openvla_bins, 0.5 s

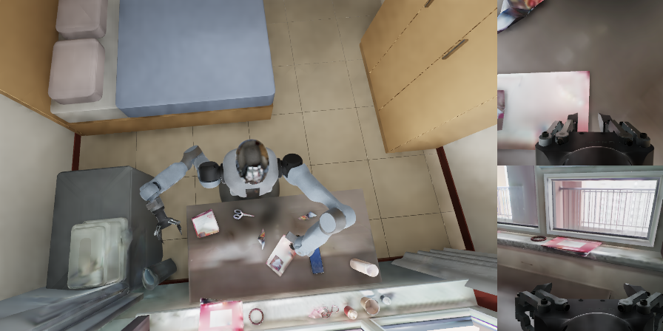R -415 408 1304, 43 90 5, -90 43 -12, 103. L 286 491 1536, 0 24 97, 60 -77 19, 31. Camera 1634, 0 -24 -97

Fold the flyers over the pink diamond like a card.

128 128 128 128 128 128 255 128 129 130 128 128 128 0
